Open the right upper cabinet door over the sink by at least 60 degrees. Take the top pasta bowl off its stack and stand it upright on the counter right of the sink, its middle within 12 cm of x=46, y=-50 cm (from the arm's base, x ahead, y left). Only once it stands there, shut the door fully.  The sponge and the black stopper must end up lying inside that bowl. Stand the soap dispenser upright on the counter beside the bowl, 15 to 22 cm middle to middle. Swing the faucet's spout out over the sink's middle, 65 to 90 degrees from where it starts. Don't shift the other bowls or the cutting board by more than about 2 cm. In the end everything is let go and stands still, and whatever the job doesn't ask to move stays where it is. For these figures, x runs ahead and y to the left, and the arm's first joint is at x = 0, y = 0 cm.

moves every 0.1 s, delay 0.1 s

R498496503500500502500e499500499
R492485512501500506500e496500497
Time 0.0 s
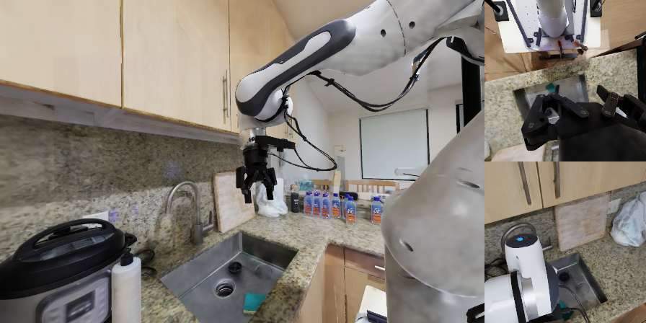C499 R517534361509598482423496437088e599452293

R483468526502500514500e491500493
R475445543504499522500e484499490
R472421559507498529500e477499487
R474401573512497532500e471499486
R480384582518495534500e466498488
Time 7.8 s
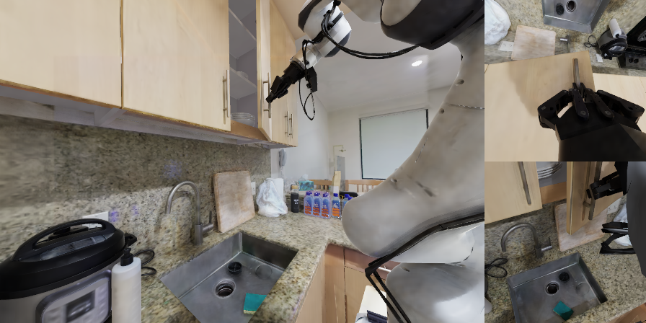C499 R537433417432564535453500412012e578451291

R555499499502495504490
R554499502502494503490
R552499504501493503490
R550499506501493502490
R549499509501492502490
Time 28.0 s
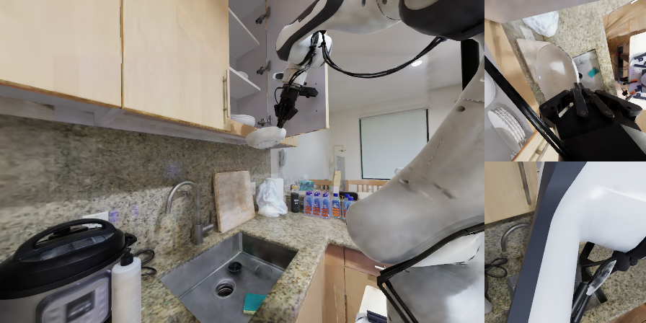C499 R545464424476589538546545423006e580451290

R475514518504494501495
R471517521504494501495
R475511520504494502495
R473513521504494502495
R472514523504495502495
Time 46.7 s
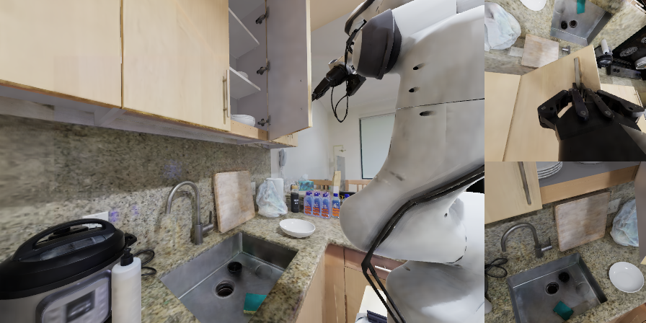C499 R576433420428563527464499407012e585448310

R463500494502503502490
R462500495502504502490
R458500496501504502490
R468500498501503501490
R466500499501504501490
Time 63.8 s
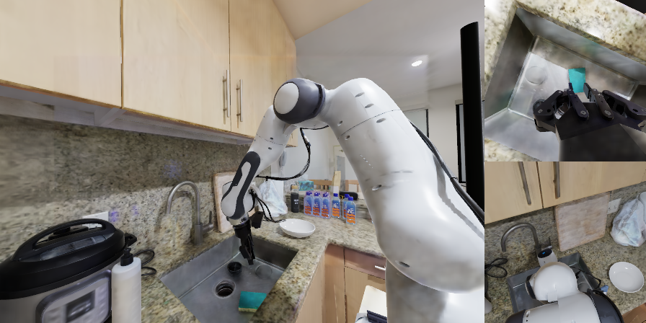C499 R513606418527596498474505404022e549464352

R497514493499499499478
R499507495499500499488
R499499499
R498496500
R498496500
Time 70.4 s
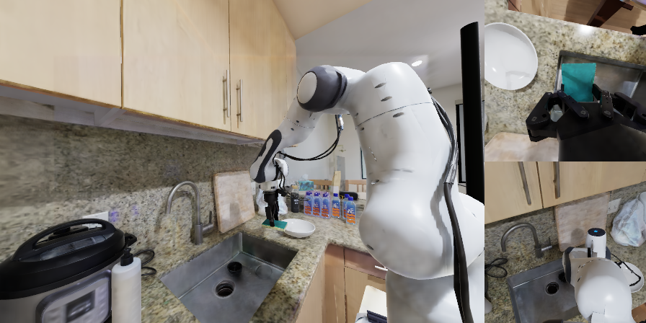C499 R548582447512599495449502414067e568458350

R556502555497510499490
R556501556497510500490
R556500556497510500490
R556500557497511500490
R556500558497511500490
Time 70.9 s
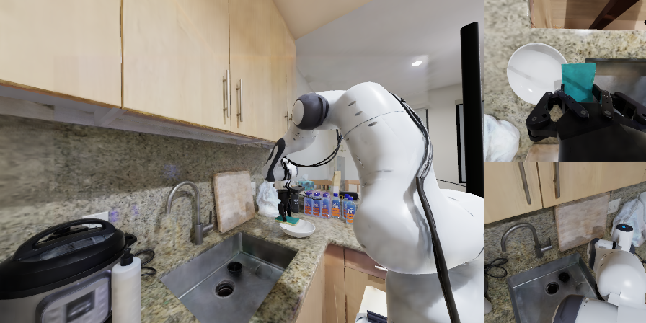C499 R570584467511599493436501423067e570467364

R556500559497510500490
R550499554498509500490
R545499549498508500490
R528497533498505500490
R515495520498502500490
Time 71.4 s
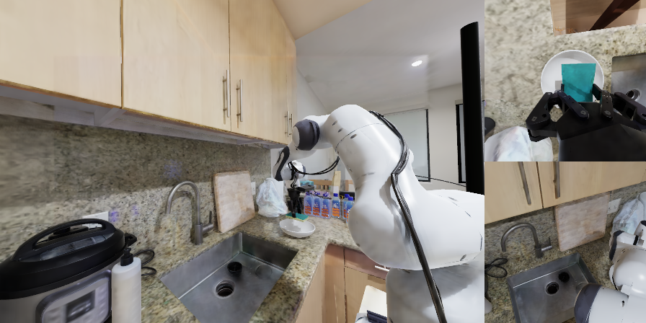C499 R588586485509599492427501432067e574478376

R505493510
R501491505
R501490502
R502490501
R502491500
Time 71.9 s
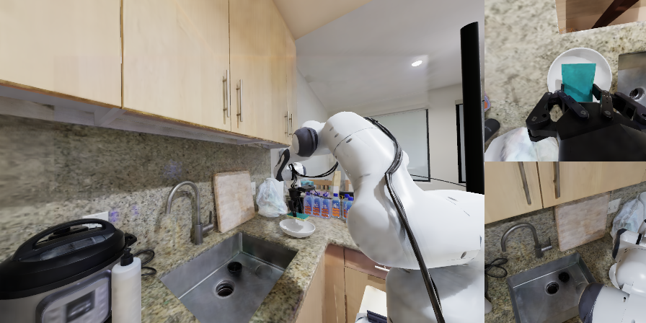C499 R589586487509599491427500432067e575482380

R503495500
R504498500
R503501499
R502501500
hold
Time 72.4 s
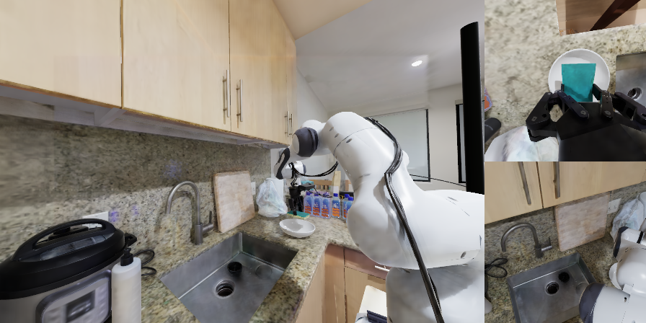C499 R590584487509599490427500432067e575482380

hold
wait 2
R501515502
R503527504
R503532505
R503534507
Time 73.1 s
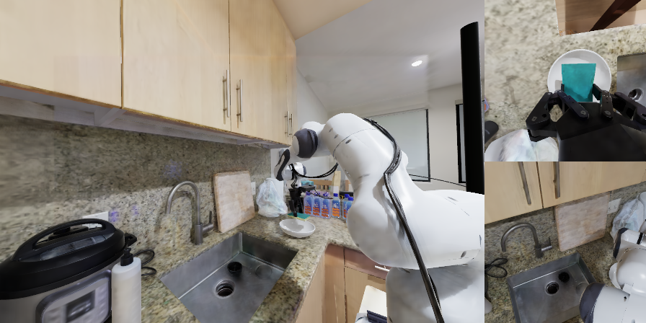C499 R590589487509599488427499432067e575484381

R502531508
R501526508
R500520507
R499513507
R499511507
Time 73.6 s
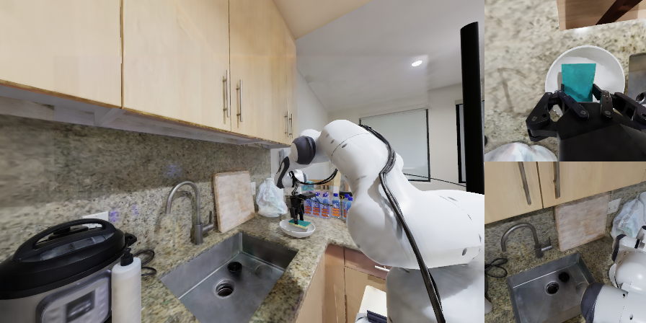C499 R591599487510599488427499432067e575489384

R499509506
R499510506
R499511505
R498512505
R498511505
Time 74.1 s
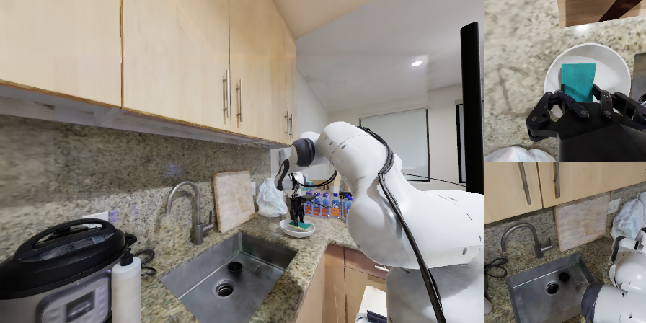C499 R591602487510599488427499432067e575490385

R498508505
R498505505
R498502505502500501521
R498501505502500501521
R499501504502500501521
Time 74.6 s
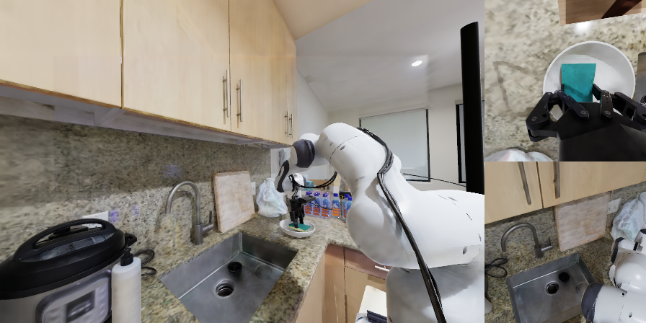C499 R591604488510599488427499432075e575491385

R499502503501500500513
hold
hold
hold
hold
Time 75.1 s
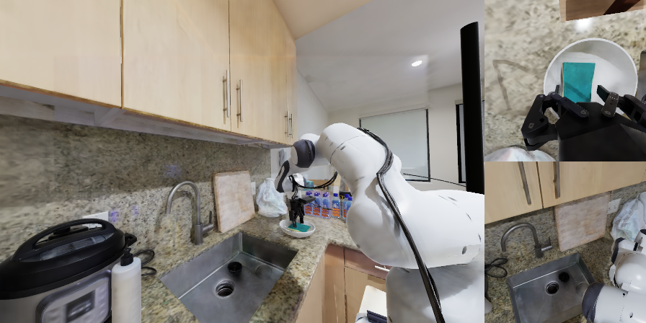C499 R591604489509599489427500432088e576491385

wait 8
R499483501
R498467503
R490448502
R484433498
R466439489500501501490
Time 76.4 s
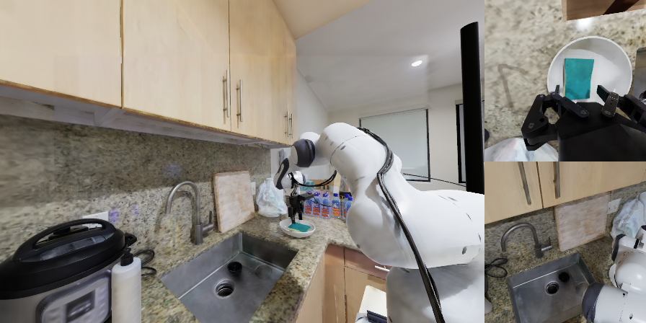C499 R588595492509599491428500431088e575489384

R450451480500502501490
R437471472500502501483
R430486464500503501491
R429493460500503501485
R431495461502503502491
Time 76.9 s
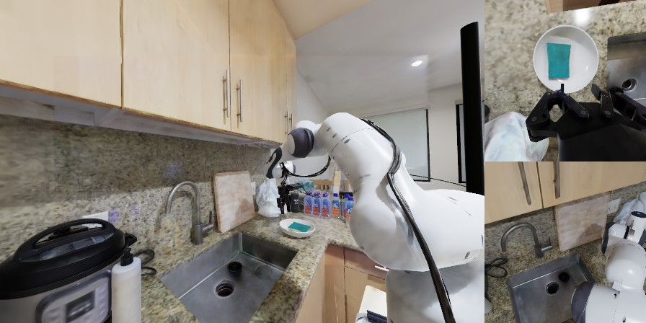C499 R565583488507600493427500431066e569482378

R433494462502503502484
R435493462503503502491
R435493462503503502485
R435494463503503502492
R436501463502503502486
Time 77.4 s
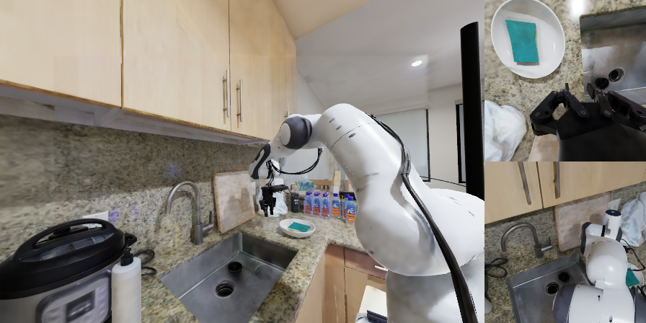C499 R534583479503600496427500432042e560476372

R438507464502503502492
R442520466502503502487
R445529469502503502492
R452542472502503502492
R458552477502503501500
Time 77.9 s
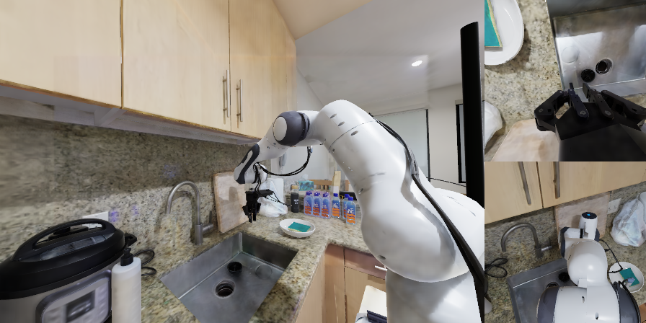C499 R512590470501600499426500432028e553477369

R467563481501503501500
R473569485500503500500
R477572488500503500500
R479572491500503500500
R480563494500503501500
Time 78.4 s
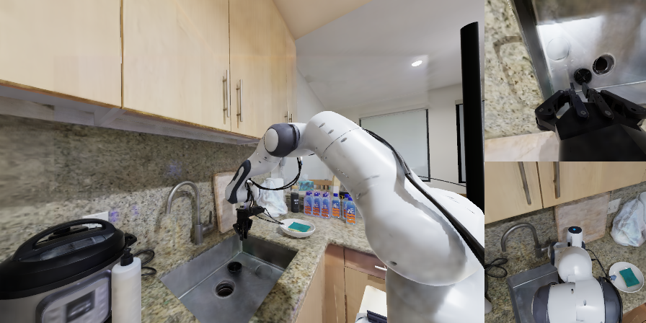C499 R502615464501600499426500433025e546486373

R481554497500503501500
R486533500500503501500
R491516501
R494503502
R495497501
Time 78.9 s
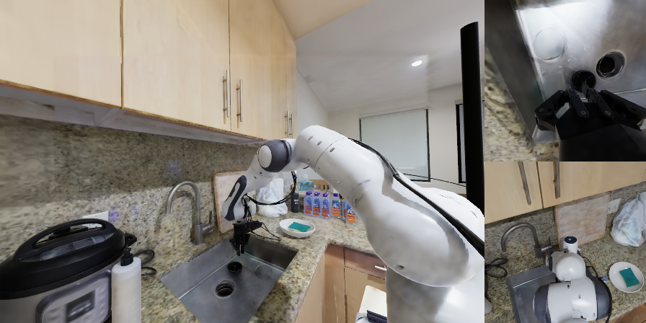C499 R498629464501600499425500433025e543496377

R496497500
R497498498
R498499497
R499500497
R500500497
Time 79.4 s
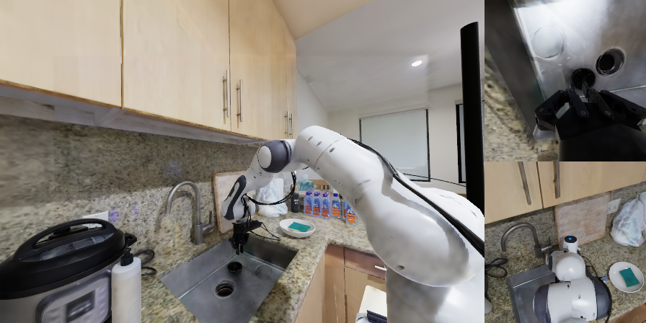C499 R497629464500600500424500435025e542496377

R501500498
R502500498
R502500498
R502500498
R502500498
R502500498
R502500499
R502499499
hold
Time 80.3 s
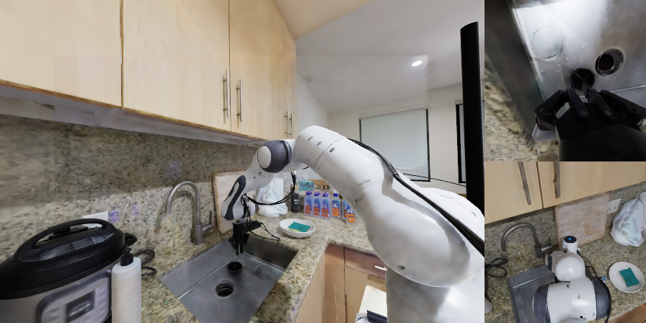C499 R497629464500600499424500435025e542496377

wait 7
R499508502
R498518504501499500500
R498526506
R496533509501498500500
R496534510
R494532512
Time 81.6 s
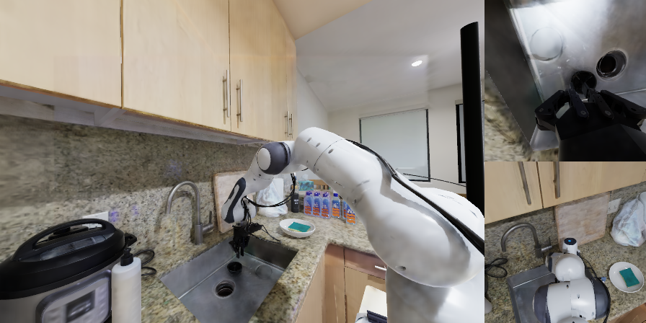C499 R498634462501600499424500435025e542498378

R493528513
R493525513
R493522512
R493521512
R493519511
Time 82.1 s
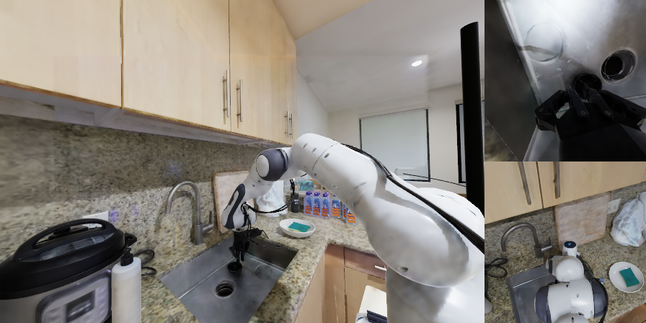C499 R498640463501600499424500435025e541503379

R493519511
R493519511
R494519511
R494517511
R494514510
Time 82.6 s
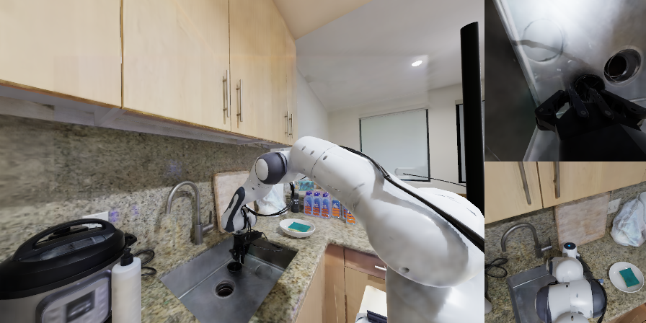C499 R498643463502600499424500435025e540505380

R494512510
R494512510
R494512510502498502475
R494513510502498502475
R495513511502498502478
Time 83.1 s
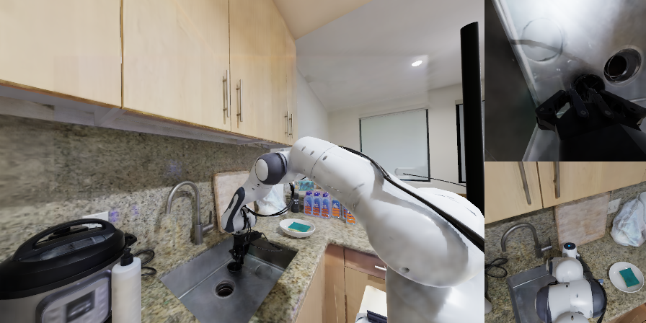C499 R497643463501600499424500435012e540506380

R497512509501498501488
R497511507501499501493
R497511507501499501494
R497511507501499501494
R497511507
R497511507
R497511507
R497511507
R497511507
R497511507
R497511507
R497511507
R497511507
R497511507
R497511507
R497511507
R497494507
R497478507
R497455507
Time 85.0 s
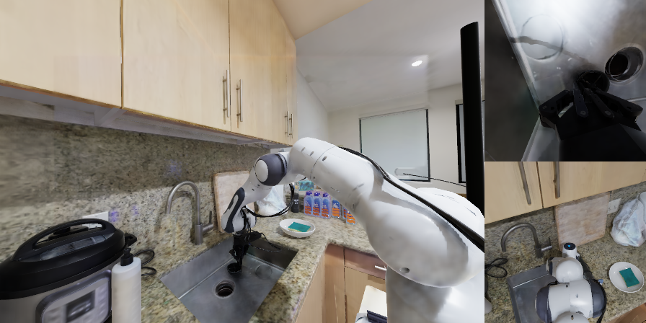C499 R497643464501600500424501435007e540505380

R499434505
R505418501
R511410496498501499494
R520410491497503499494
R526413489497504499494
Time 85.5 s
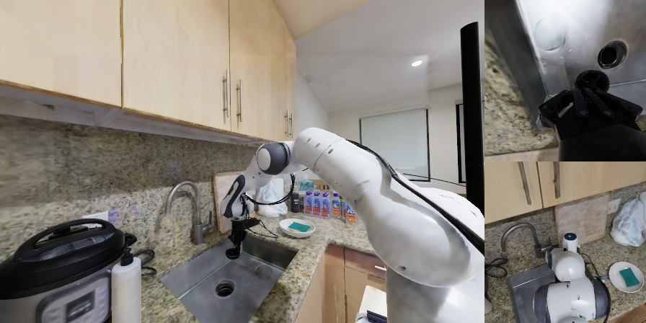C499 R495620470499600502424501435007e543494376

R533418488497506499494
R537421487497508499494
R545427488497510499494
R551432489498512499494
R560442490498513500494
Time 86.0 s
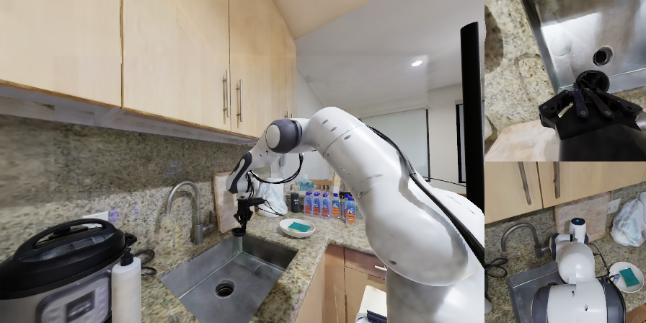C499 R507593472500600502419501442007e551479369

R566452491498514500494
R572466492497514500494
R574476493497515500494
R575487493497514501494
R574493494497514501494
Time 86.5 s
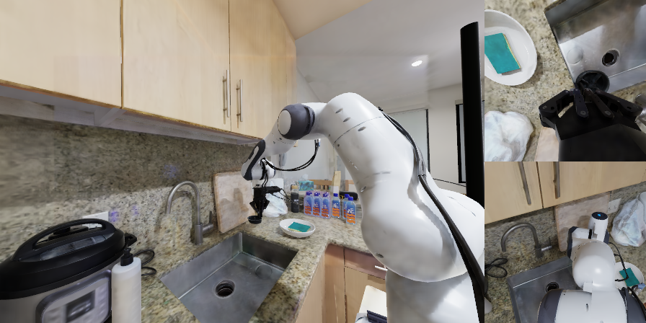C499 R534581475501600502410502456007e560470366

R573497495498513501494
R572497496498512501494
R571497498499512502494
R570497499500511502494
R570497501500511502494
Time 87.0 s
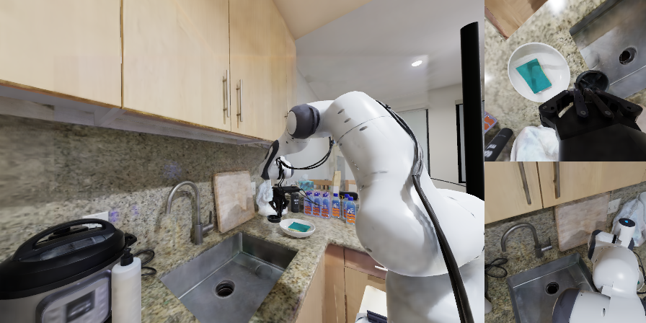C499 R563582477502600500404502473007e567469367

R570498502500510502494
R561499503500509502494
R553501504500508502494
R532501503500505501494
R514500503
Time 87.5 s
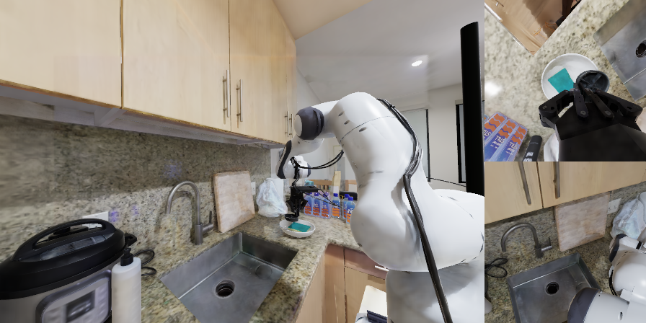C499 R587583478501600500401501487007e573469368

R502499504
R497498504
R497498504
R498498504
R499498503
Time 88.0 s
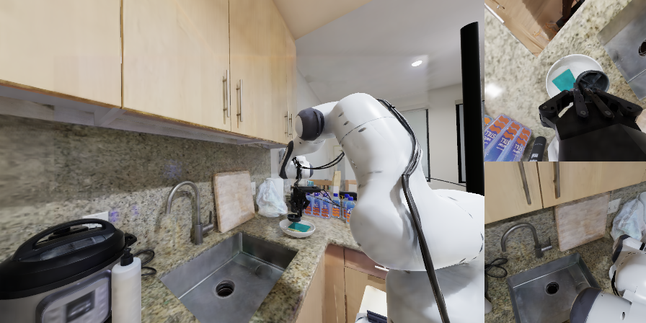C499 R588583478501600500401501487007e574469368

R499499502
hold
hold
hold
hold
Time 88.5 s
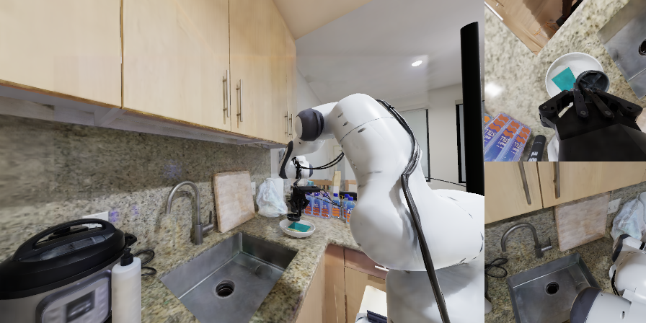C499 R588583479501600501401501487007e574470369

hold
R500512498
R500523498
R500523498
R501527500
R502525501
R502523502
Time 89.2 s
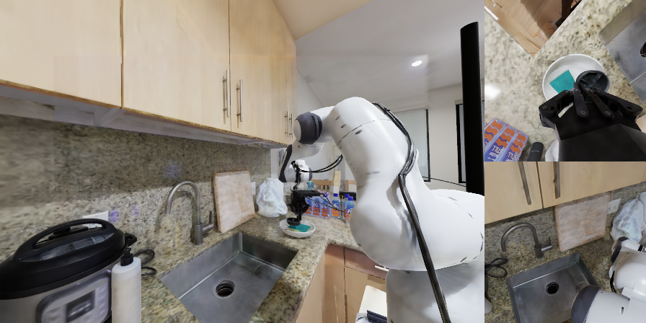C499 R587590478500600498401500487007e574472371

R502517501
R502514501
R501512501
R501511501
R501508501
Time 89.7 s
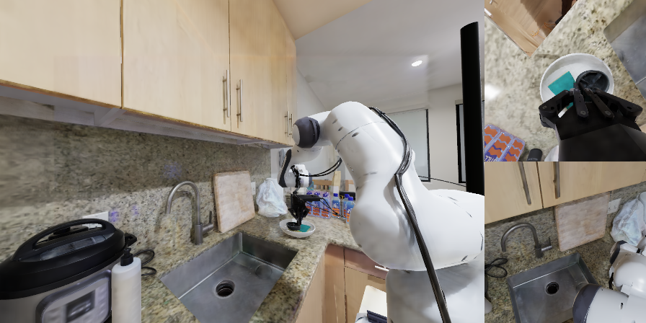C499 R587596478500600498401500487007e574475374

R502508501
R502508501
R502509501
R501510500
R501507500
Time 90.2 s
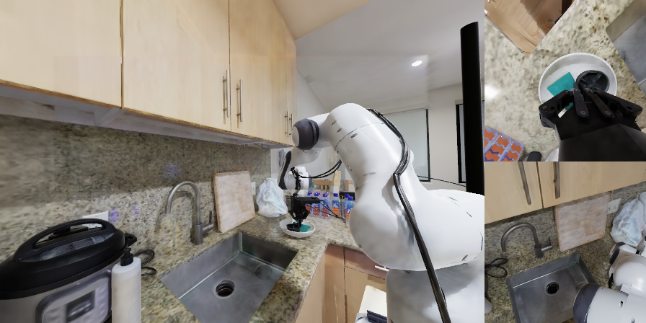C499 R587599478500600498401500487007e573476375

R501505500
R501503500502500500518
R501502500502500500518
R501502500502500500516
R502502499502500500507
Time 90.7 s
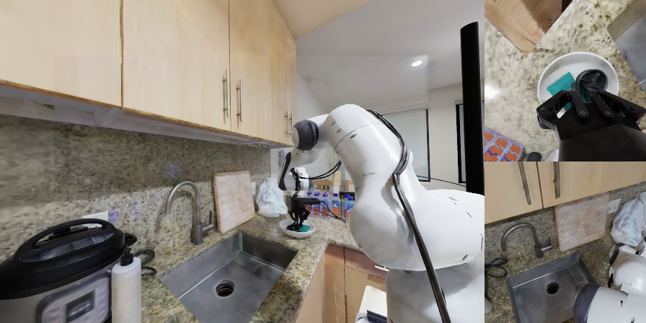C499 R587600479500600499401500487025e574476375

R501501498
R500500497
R499499498
R499498498
R499497498
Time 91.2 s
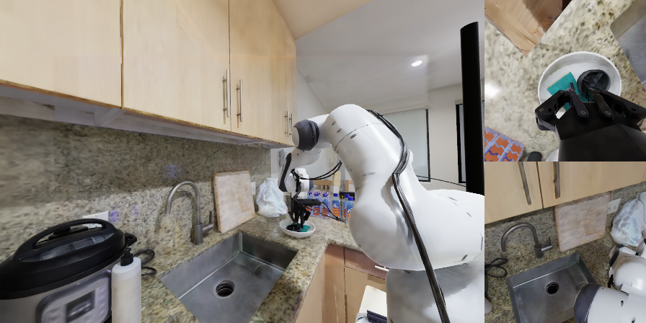C499 R588601479500600500401500487025e574476375

R500497498
R500497498
R500497498
R500497499
hold
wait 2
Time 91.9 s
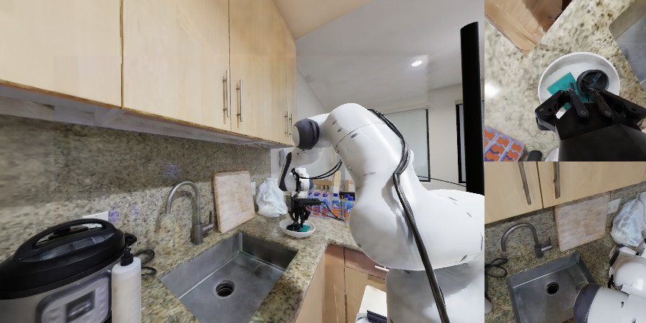C499 R588600479500600501401500487025e574475374

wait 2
R500488500
R500475500
R499458498
R498445495
R487441481500497500507
R477443469501495499507
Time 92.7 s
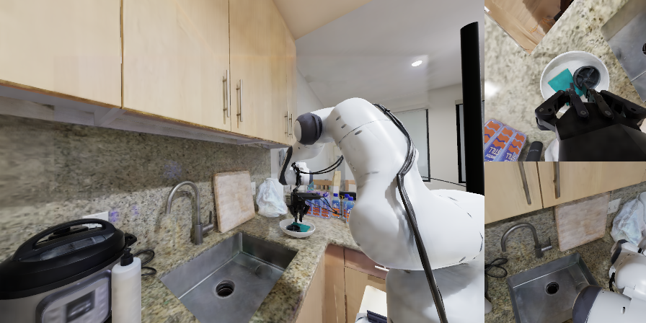C499 R586587479497600503401498486027e574470368

R464456454502492499514
R454467443503491499509
R451475437504491499514
R450478437505491499508
R451478437506491499514
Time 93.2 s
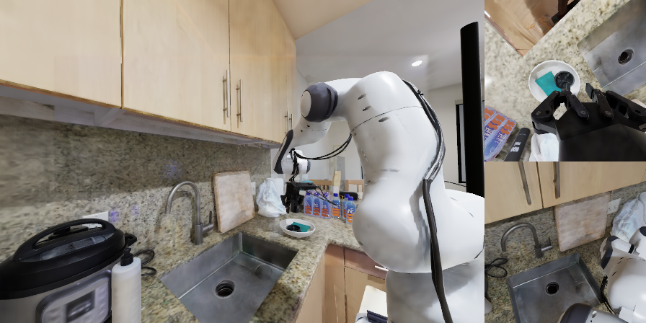C499 R568573463495600506404497473049e574457350

R452477439507492500508
R453477440507493500514
R453477441508493500508
R453478441508493501513
R452479442508493501507
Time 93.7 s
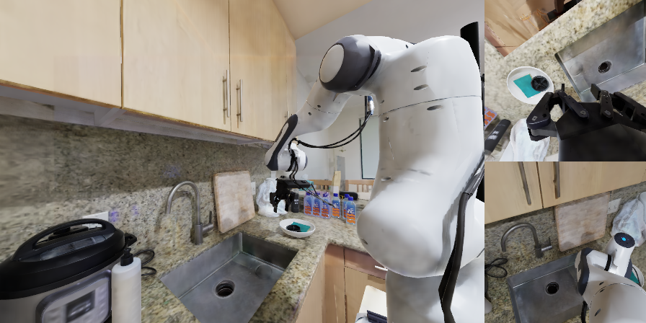C499 R548565442491599513408497460067e577450329

R452481442507492502512
R452482444507491502506
R452485445507491502509
R451487445507491503500
R450489445507490503508
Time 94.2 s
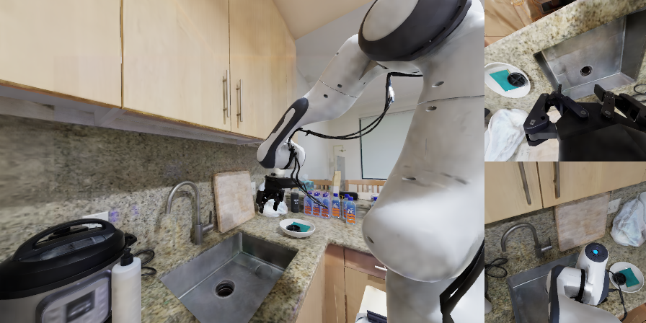C499 R528559421485597519416498446083e583448311

R449491445506489504500
R448493445506489505500
R446495446505489506500
R446498446505488507500
R445499446504488507500
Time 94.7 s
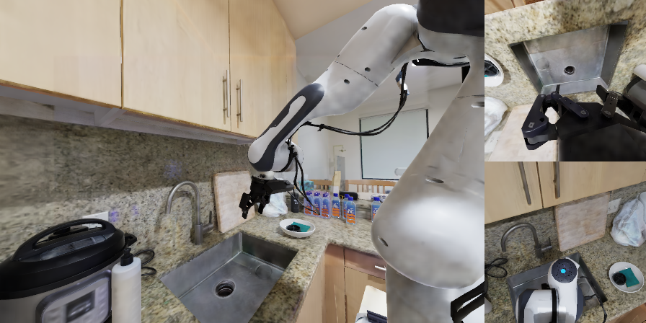C499 R508558400477595523428499431087e589449301

R445501446504487507500
R444502447504486507500
R444503447504486507500
R443503447503485506500
R442504447503484506500
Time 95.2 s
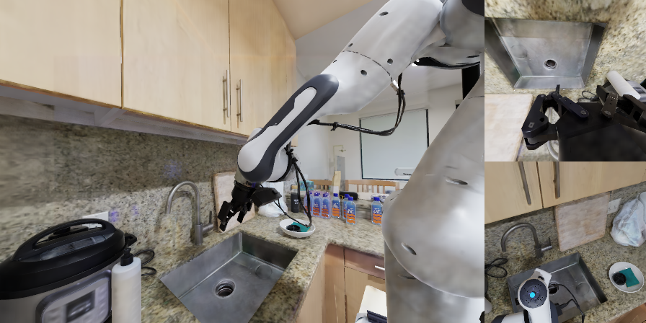C499 R488559379465591522443498418087e592449300

R441505448503484506500
R439507449503484506500
R438509450503484506500
R437510450503483505500
R435510450502483505500
